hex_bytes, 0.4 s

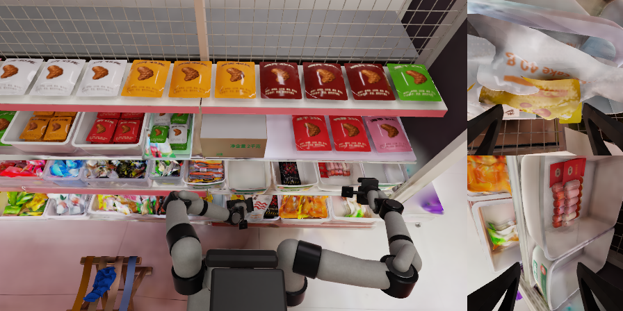R 542 1072 525, 1 79 62, 2 -62 79, 59. L 32 1343 568, -12 81 57, -99 -3 -16, 83. Camera 1486, 0 84 54, 100 -1 0

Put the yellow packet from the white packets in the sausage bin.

8008008008008008005417F58038767ED7BB7FE11E
